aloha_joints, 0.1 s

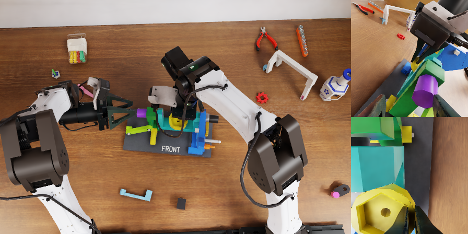R joints 33 122 103 -64 -7 -50, 364 4 98, 3 17 -99, 99 -13 1, 7. L joints 9 122 76 -61 81 79, 369 147 127, 12 -98 -14, -85 -18 49, 45. Camera 33 35 906, 36 -2 -93, -4 -100 1
[0.165, 2.128, 1.332, -1.062, 1.408, 1.372, 0.47, 0.571, 2.129, 1.804, -1.125, -0.119, -0.880, 0.07]

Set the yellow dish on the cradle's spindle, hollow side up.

[0.165, 2.128, 1.332, -1.062, 1.408, 1.372, 0.47, 0.571, 2.129, 1.803, -1.122, -0.119, -0.880, 0.00]
